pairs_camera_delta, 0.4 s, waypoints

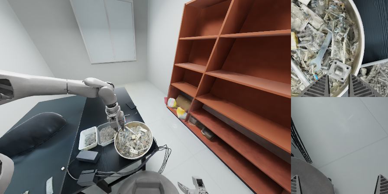R 305 633 591, 2 46 89, 100 -1 -2, 119. L -191 245 610, 3 83 56, -96 17 -21, 31. Base. Camera 675, 0 -84 -54

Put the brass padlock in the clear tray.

R: rotation rx=+0.0 ry=+0.0 rz=-0.1 | L: position x=+83 y=+20 z=-26 rotation rx=+0.3 ry=-3.3 rz=-3.8 grip=+2 | base forward=+0 left=+0 turn_left=+0.0
